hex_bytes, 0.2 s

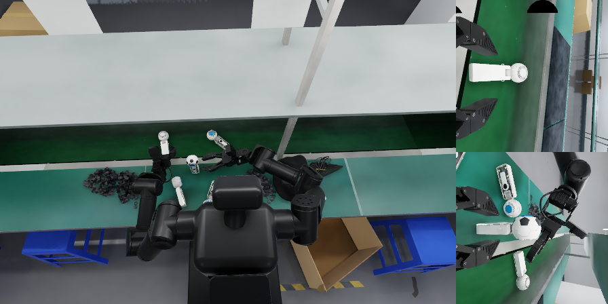R -139 1193 541, -93 37 -7, -7 0 100, 48. L -378 1212 643, -16 56 81, 98 -2 21, 82. Camera 1290, 0 89 46, 100 1 0

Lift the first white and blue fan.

8008008008008008008CD7F47C17F484C7F48083DC
